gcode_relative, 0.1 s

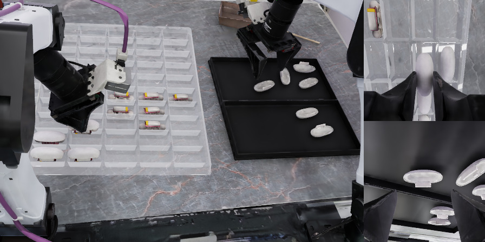R 415 -210 68, 7 2 -100, 39 -92 1, 76. L 236 225 81, -3 -55 -83, -100 3 1, 22. Camera -266 190 713, 61 -20 -77, -12 -98 16

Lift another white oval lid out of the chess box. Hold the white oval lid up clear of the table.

T1 G91 G1 X1.0 Y-0.8 Z-4.8 A0.0 B0.4 C0.0 S76.2
T2 G91 G1 X-1.1 Y-1.3 Z-6.1 A0.0 B0.0 C0.0 S0.0
